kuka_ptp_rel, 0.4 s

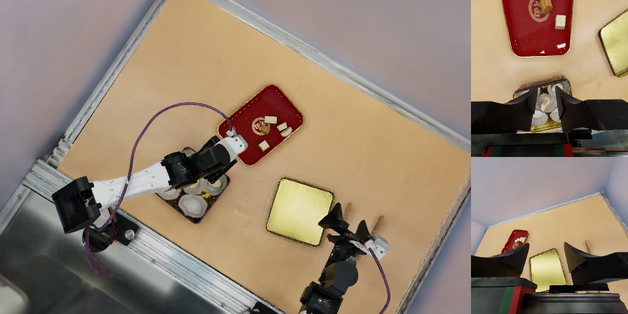R joints 2 58 35 12 -1 20, 361 -277 235, 98 6 -20, -2 -94 -34, 81. L joints -36 91 62 -29 -9 -14, 310 104 104, 51 -19 -84, -33 -94 1, 41. Camera 183 -42 1485, 12 8 -99, 52 -85 0

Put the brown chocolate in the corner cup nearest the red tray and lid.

L: PTP_REL {A1 0.39, A2 11.02, A3 13.45, A4 -4.29, A5 -3.91, A6 -5.16}
L: GRIP(41.5)
